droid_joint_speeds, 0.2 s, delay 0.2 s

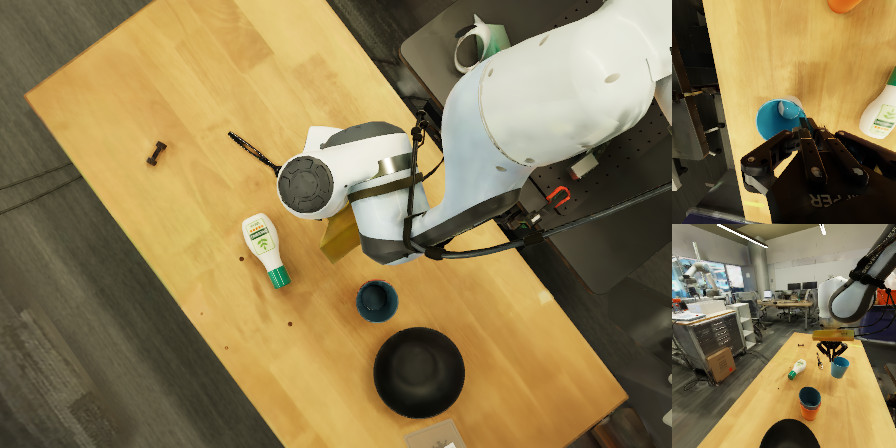R joints 9 23 -20 -132 10 145 70, 474 -111 130, -14 0 -99, 99 1 -14, 4. Camera 545 -34 1166, -3 -3 -100, -81 58 1

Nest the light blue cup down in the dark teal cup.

[0.18, -0.07, 0.03, 0.13, 0.01, -0.19, 0.23, 1.00]
